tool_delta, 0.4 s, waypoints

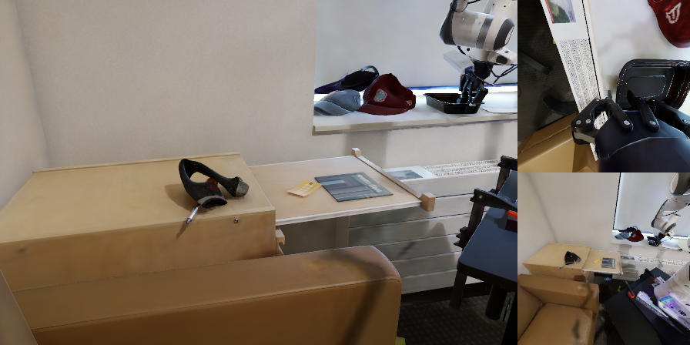R 711 265 1327, -1 96 28, -3 -28 96, 42. Camera 341, 0 35 94, 100 1 0

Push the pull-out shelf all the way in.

R511485444501500500499
